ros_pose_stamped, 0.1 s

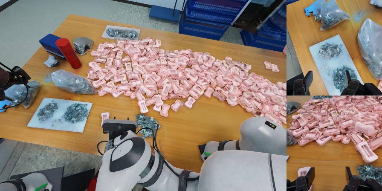R 241 39 130, 77 -8 -63, -17 -98 -9, 64. L 358 418 279, 17 20 -97, 76 -64 0, 67. Camera 64 4 710, 46 -15 -88, -16 -98 9
right_pose: {position: {x: 0.2413, y: 0.0392, z: 0.1304}, orientation: {x: -0.898, y: 0.099, z: -0.428, w: 0.005}}
right_gripper: {position: 0.0637}
left_pose: {position: {x: 0.3583, y: 0.4185, z: 0.2793}, orientation: {x: -0.899, y: -0.418, z: -0.118, w: 0.054}}
left_gripper: {position: 0.0668}

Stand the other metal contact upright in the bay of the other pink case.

right_pose: {position: {x: 0.2551, y: 0.0698, z: 0.1099}, orientation: {x: -0.891, y: 0.059, z: -0.449, w: -0.004}}
right_gripper: {position: 0.0642}
left_pose: {position: {x: 0.3583, y: 0.4184, z: 0.2793}, orientation: {x: -0.899, y: -0.418, z: -0.118, w: 0.054}}
left_gripper: {position: 0.0663}
